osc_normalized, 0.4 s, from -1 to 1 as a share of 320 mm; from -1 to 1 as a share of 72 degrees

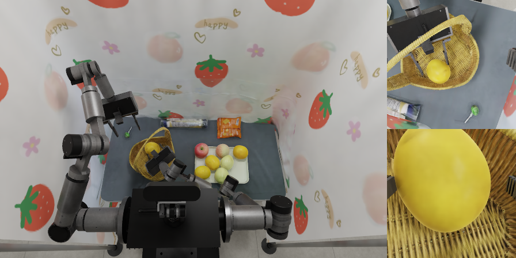R 407 147 66, 70 36 -62, 60 -76 24, 86. L 365 218 392, -32 -19 -93, -27 96 -10, 92. Camera -94 -43 1296, 46 -3 -89, -2 -100 2

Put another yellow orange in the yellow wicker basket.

[-0.150, -0.143, 0.221, -0.005, 0.018, 0.018, -0.88, 0.000, 0.000, 0.000, 0.000, 0.000, 0.000, -1.00]
